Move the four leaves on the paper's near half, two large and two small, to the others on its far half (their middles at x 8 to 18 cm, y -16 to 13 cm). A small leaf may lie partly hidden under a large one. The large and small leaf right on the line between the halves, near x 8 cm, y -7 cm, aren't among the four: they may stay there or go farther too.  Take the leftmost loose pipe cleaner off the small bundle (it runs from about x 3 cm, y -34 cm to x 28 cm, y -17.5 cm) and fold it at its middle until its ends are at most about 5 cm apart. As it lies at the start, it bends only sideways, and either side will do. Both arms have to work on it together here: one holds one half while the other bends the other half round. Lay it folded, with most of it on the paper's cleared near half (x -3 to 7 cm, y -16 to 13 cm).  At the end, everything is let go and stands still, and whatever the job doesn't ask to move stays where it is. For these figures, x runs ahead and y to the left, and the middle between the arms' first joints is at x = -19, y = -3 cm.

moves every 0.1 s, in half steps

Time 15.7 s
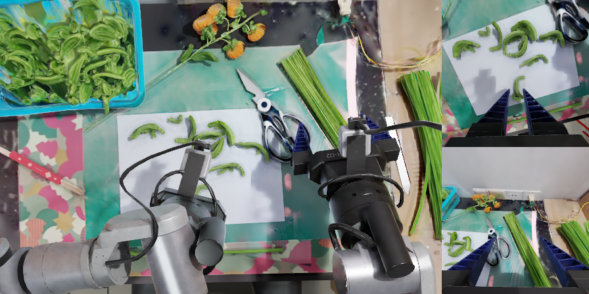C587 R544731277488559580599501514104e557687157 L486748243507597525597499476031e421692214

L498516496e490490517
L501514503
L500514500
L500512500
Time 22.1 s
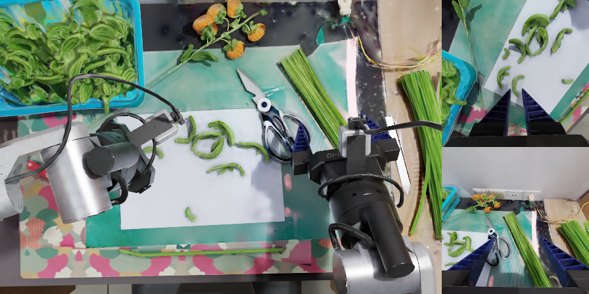C587 R544731277488559580599501514104e557687157 L464745263521597514557499418027e393666230

L517470491500470500500
L520490477497466501500
L524498470497466501500
L522500469497466501500
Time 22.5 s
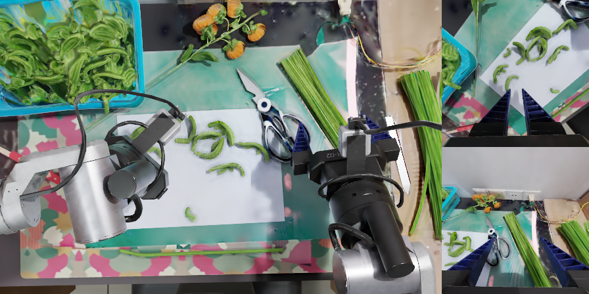C587 R544731277488559580599501514104e557687157 L468743259516597518576499435027e397670229

L524500466497468501500
L523500467497468501500e531538486
L524502466497466501500
L523502467497464501500
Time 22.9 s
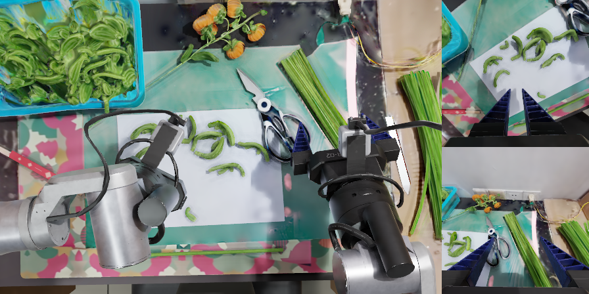C587 R544731277488559580599501514104e557687157 L473743252511597520591499458027e404677227

L523500467496468500500
L522500466496468500500e530514504
L521502468497466501500e533510507
L522500473499468502500
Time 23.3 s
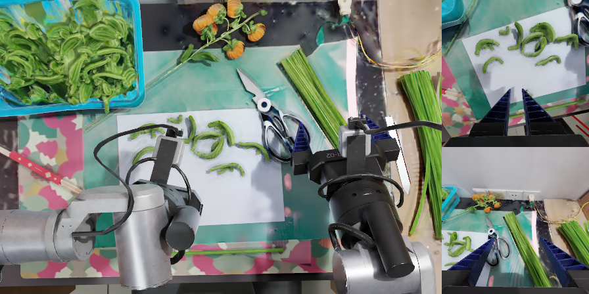C587 R544731277488559580599501514104e557687157 L477744245505598520598498483027e411682226

L523498472499466502500
L519502471497468501500
L517502475497474501500e525498517
L511502481497480501500e519488527
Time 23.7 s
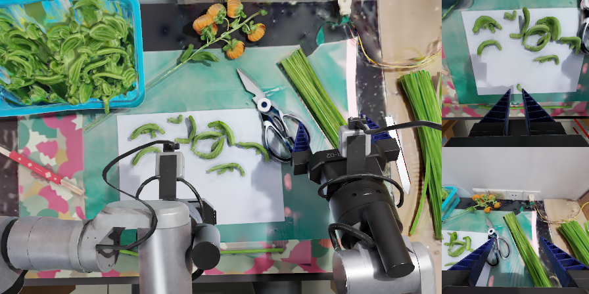C587 R544731277488559580599501514104e557687157 L481744239501598518600498505027e418684226

L506498497502492501500
L506500497499492502500
L507500495499488502500e512486523
L506498494500488500500e510480531
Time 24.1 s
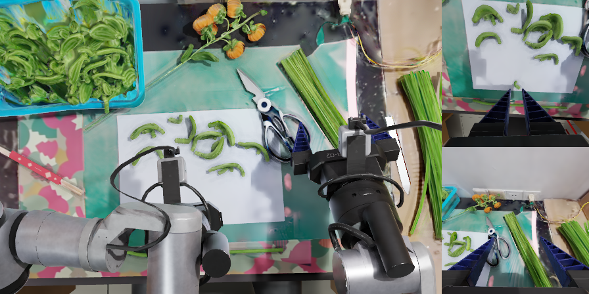C587 R544731277488559580599501514104e557687157 L483744237499599517599499513027e420683229

L503498499502492501500
L504500498502492501500
L506500494501490503500e513486521
L503500495499492502500e510478531
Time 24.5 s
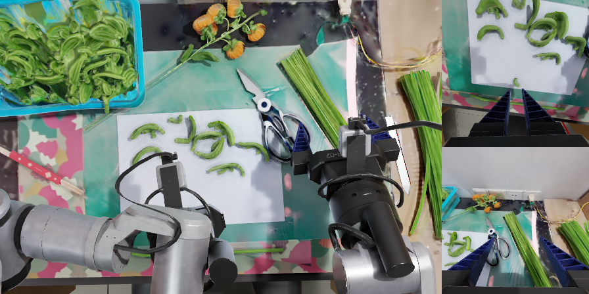C587 R544731277488559580599501514104e557687157 L484744235497599516598499520027e422681232

L503496506
L499498506
L497500505
L497498505
L497498505
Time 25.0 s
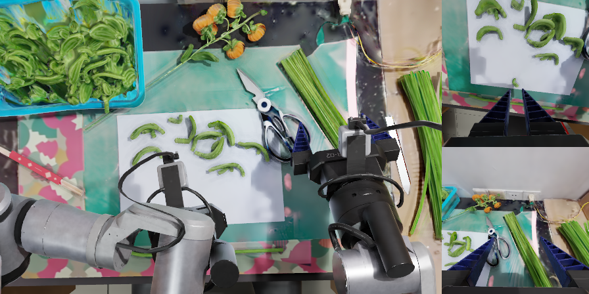C587 R544731277488559580599501514104e557687157 L484744235497599517598499520027e422680234

hold
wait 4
L497516501
L494528503
L491532499e491486511
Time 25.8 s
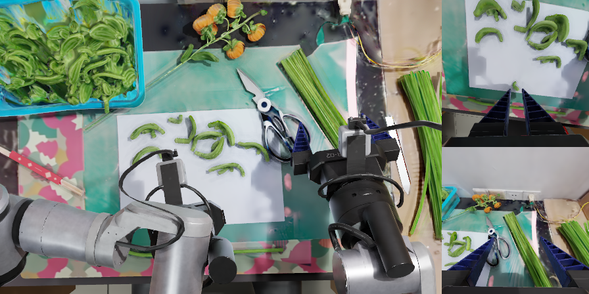C587 R544731277488559580599501514104e557687157 L484747236497598517598499521027e421680234

L495520497e497480521
L498512503
L500516500
L499516497
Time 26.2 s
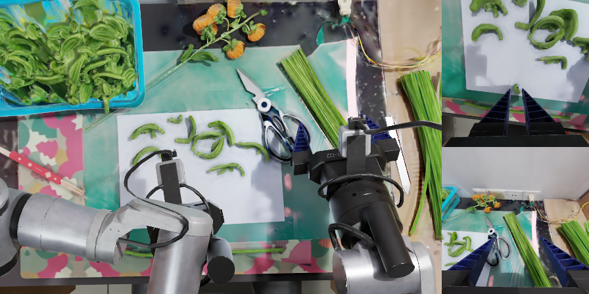C587 R544731277488559580599501514104e557687157 L483750237497598518598499521027e421677237

L500514496e504486516
L500514496e505482519
L498512503
L498514499
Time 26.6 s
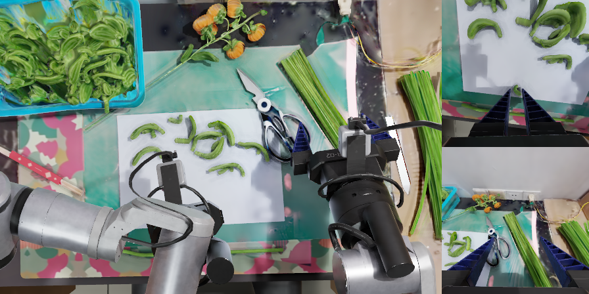C587 R544731277488559580599501514104e557687157 L483753236497598517598499520027e422675239

L500510500
L501506498500500500473
L502504497500500500473e505494507
L501502494498500499486e503492506
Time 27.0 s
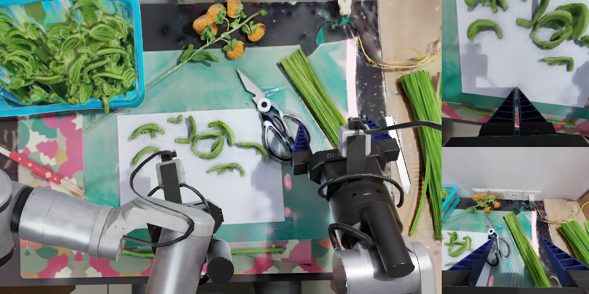C587 R544731277488559580599501514104e557687157 L483753237497598518598499521009e422675239

L503502495498502499492
L503502495498500499492
L503502495498500499492
L503502495
L502502497
L502502497
L502502497
L502502497
L503502495
L503502495
L502502497
L500464500500502500492
L499426506
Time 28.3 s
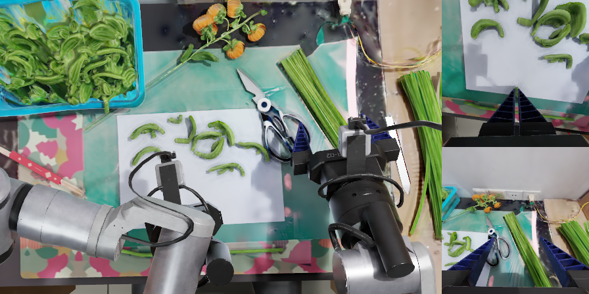C587 R544731277488559580599501514104e557687157 L482749236496599516598500520009e422673241

L501440522501518498492
L501474526501532498492e490454533
L497490529503534499492e489454531
L496494532503536499492
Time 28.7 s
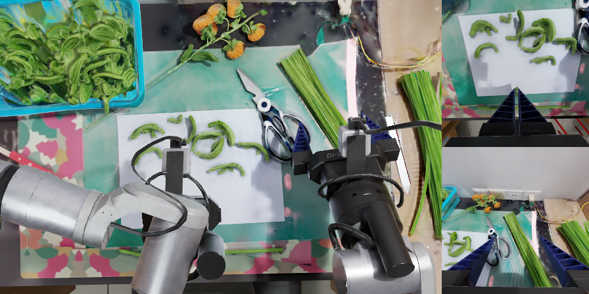C587 R544731277488559580599501514104e557687157 L483743241501599517600499498009e420665246

L494498531500534500492
L492498534502534501492
L494500535502534501492
L495500534502534501492
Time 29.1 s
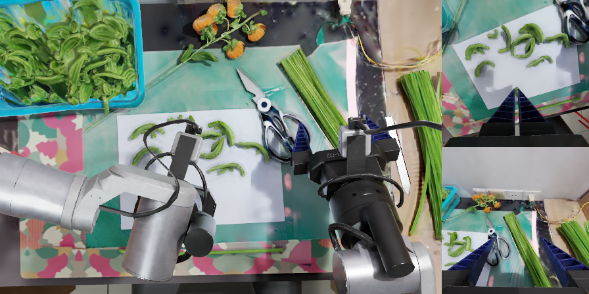C587 R544731277488559580599501514104e557687157 L482743247506599516596499471008e416659249

L494500535502534501492
L492500534502534501492
L492498534502532501492
L492498534502532501492
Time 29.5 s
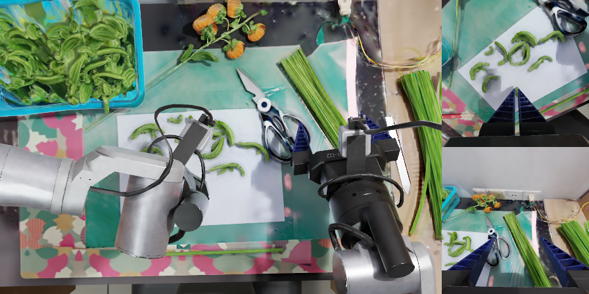C587 R544731277488559580599501514104e557687157 L481743253510598514584500446008e414654250

L494500535503534499492e484488500
L493502533500534500492e485490498
L495508525498532499492
L494512527503530499492
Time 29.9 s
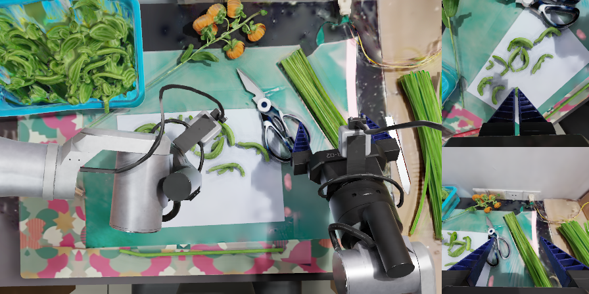C587 R544731277488559580599501514104e557687157 L480745258514598511567499426008e412652250

L494520519502516501492
L497526510
L500524504
L498522499
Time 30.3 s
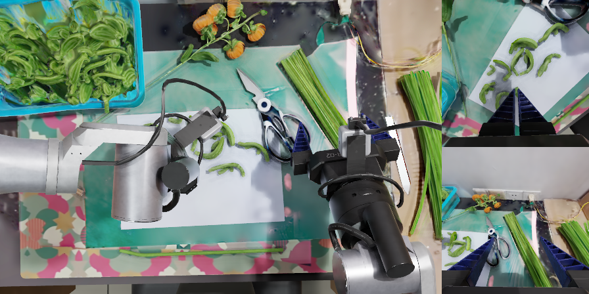C587 R544731277488559580599501514104e557687157 L479749261514598512564500423008e412653250

L500518500
L501514498
L500514500
L498514499
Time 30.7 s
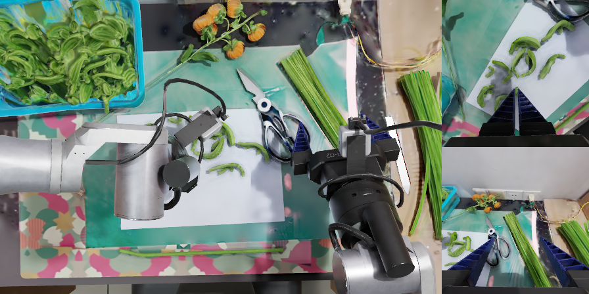C587 R544731277488559580599501514104e557687157 L479752261514598512564500423008e413655250

L498514499
L500512500
L501506498
hold
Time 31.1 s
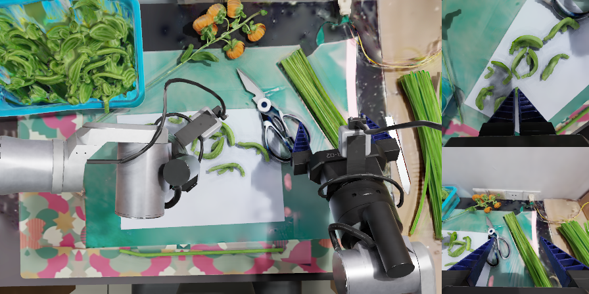C587 R544731277488559580599501514104e558687156 L479753261514598511564500423008e413655249

hold
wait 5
R514508476497492498460 L500500500500500500515
R529516450495482497460 L500500500500500500515
R537516447493484496460e587448469 L500500500500500500511
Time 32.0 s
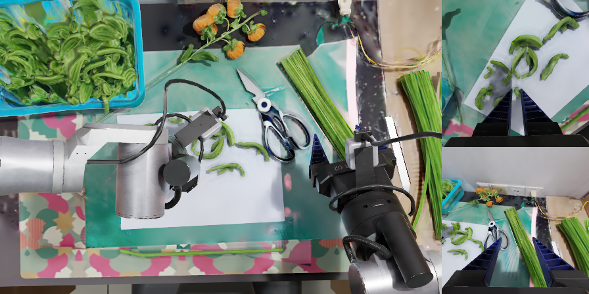C587 R547733271482561577598501522064e567682153 L479753261514598511564500423021e413655249

R537518447493484496460
R536516445493480496460
R538520446491484495476
R533522450493484496491 L495472497500500500505
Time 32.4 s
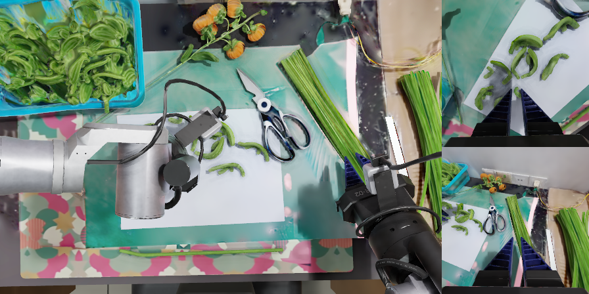C587 R554736260473564572594500535018e584669150 L479753261514598511564500423022e413655249

R534526445493480496500 L490442497500500500505
R534528448491482495500 L494432506
R525546461491482495500 L487454502502514501500
R516562472491478495500 L477474496500526504500
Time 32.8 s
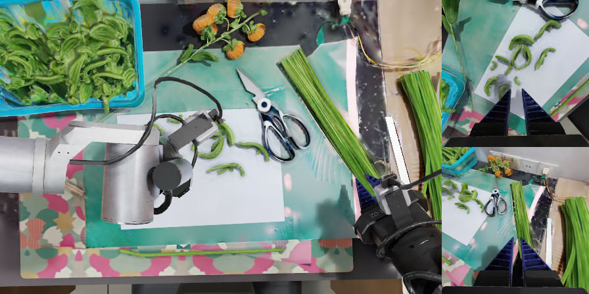C587 R559743252465569564588500548017e597656153 L476743259513599509559500419026e409649250

R511552481493482496500 L480486498500520504500
R507524492497492498500 L475488495500524504500
R502508497 L460490489500534507500
L456490489499534509500e473486491
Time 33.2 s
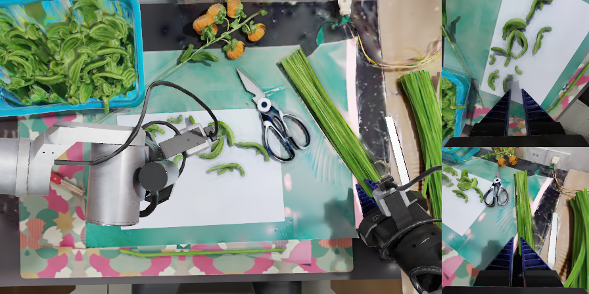C587 R560748250463571560585500553017e602654159 L470741257510599506540502408026e405645250

L457490487498534508500e474488490
L456490484499534506500
L454492483498534508500
L461490487499532506500
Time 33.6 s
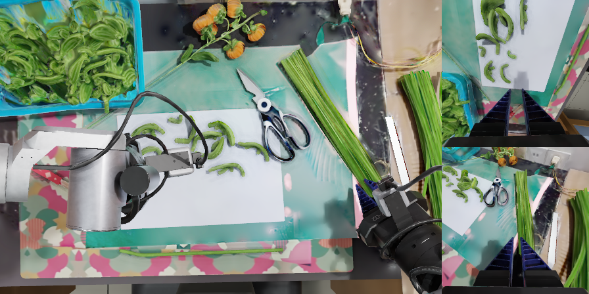C587 R560748250463571560585500553017e602654159 L460740253506600502515501401026e401642248

L467490493500526504500
L473492494500520504500
L487494499501510503500
L487496499501510503500
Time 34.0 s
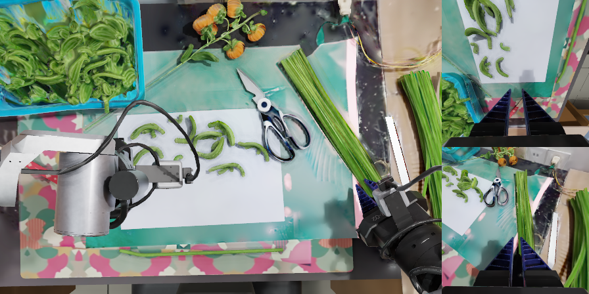C587 R560748250463571560585500553017e602654159 L456739251503600501502501400026e398640247

L485494498501512503500
L484494500501510503500
L487494502501510503500
L488496500501508503500
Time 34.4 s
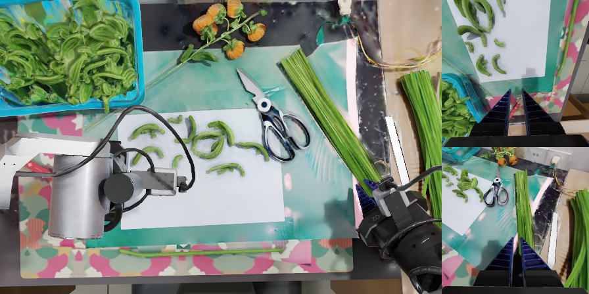C587 R560748250463571560585500553017e602654159 L453739250502600500494500400026e397638247

L488496500501508503500
L487494502501508503500
L491494504502506501500
L496496502
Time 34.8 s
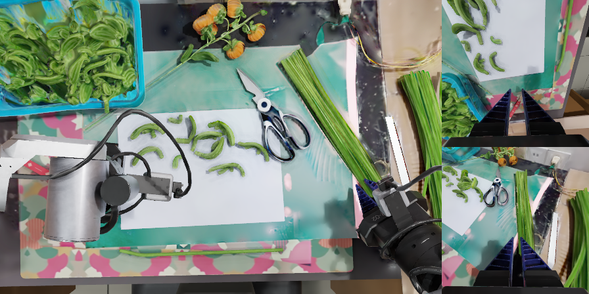C587 R560748250463571560585500553017e602654159 L451738250501600500490500401026e396638246

L498496503
L500498504
L500498504
L500498504
L500498504
hold
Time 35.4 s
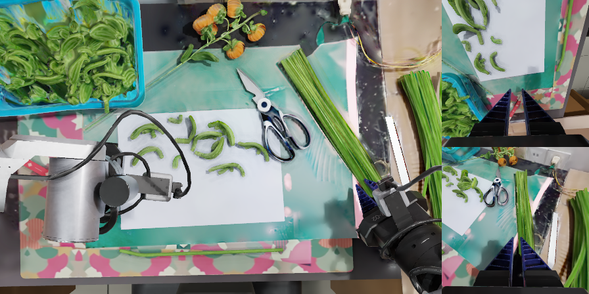C587 R560748250463571560585500553017e602654159 L451738250501600500489500401026e396637246

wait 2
R498502503
R497506505
R497508505
R498508503
